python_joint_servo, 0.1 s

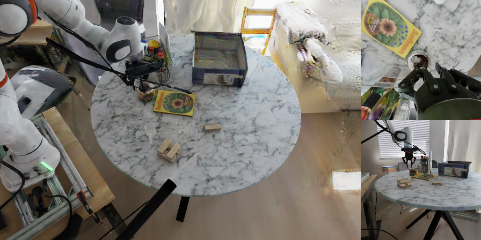R joints -11 12 16 -137 -6 148 -69, 499 50 87, -1 0 -100, -98 21 1, 35. Camera 131 -729 942, 38 47 -80, 78 -63 0
arm.servo_j([-0.187, 0.202, 0.277, -2.383, -0.096, 2.587, -1.207])
arm.gripper.move(0.035)

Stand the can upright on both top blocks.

arm.servo_j([-0.188, 0.252, 0.269, -2.373, -0.110, 2.633, -1.203])
